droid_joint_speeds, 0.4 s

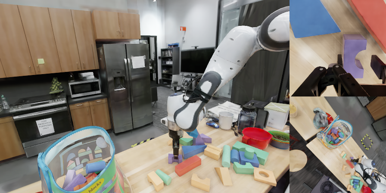R joints 10 20 6 -132 -2 153 -25, 503 147 53, -1 1 -100, -67 74 1, 53. Camera 59 635 585, 79 -55 -28, -59 -81 -7

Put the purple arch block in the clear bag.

[0.01, 0.07, -0.01, 0.01, -0.01, 0.06, 0.01, 0.41]
